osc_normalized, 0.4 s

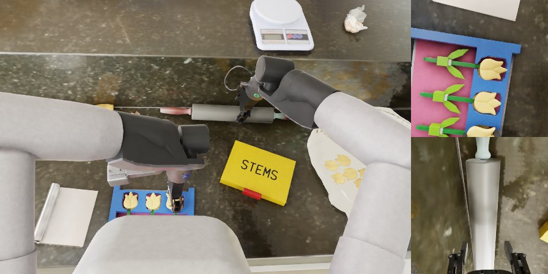R 620 -197 81, 34 15 -93, -94 8 -34, 57. L 350 1 42, -1 8 -100, 99 12 0, 42. Camera -7 11 846, 56 -11 -82, -6 -99 9

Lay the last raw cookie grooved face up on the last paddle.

[0.000, 0.000, 0.000, 0.000, 0.000, 0.000, -0.64, 0.020, -0.065, -0.003, 0.004, 0.006, -0.091, -0.14]
